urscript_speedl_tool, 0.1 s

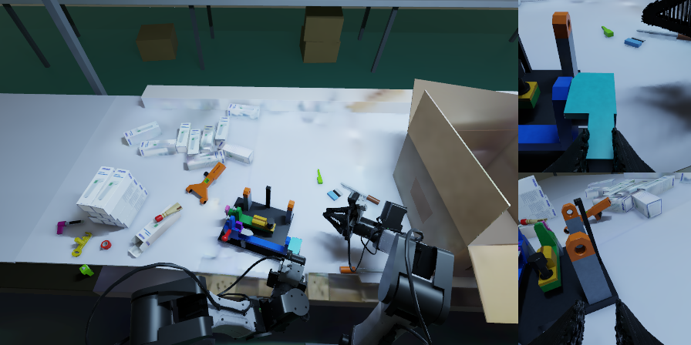R 216 745 426, -83 18 53, 56 25 79, 22. L 94 764 283, 32 28 90, 94 1 -34, 16. Camera 872, -1 78 62, 100 1 0

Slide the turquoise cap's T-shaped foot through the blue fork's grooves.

speedl(in_tool([0.000, 0.000, 0.000, 0.00, 0.00, 0.00]), a=5) # right
rq_move(197) # right
speedl(in_tool([-0.021, -0.008, -0.006, 0.01, -0.07, 0.11]), a=5) # left
rq_move(159) # left
